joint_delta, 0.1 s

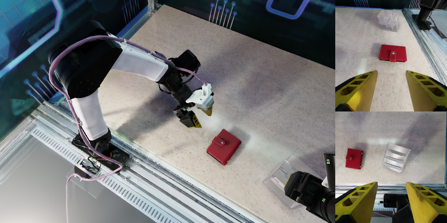R joints 35 46 54 -77 13 33, 150 -245 184, 41 1 -91, 0 -100 -1, 59. L joints -22 98 49 -20 54 59, 249 57 78, -11 -82 -56, -99 9 7, 59. Camera -83 -10 705, 41 25 -87, 52 -85 0

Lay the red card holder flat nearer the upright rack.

R500500500500500500501 L507479496508556530501
